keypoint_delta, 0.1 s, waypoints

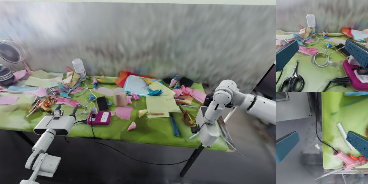R 320 660 357, 1 100 0, 11 0 99, 94. L -414 584 523, 0 13 99, 100 1 0, 94. Base. Camera 730, 0 66 75, 100 0 0

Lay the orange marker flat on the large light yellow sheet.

R499501501 L500500501500498500500501500 B512509503
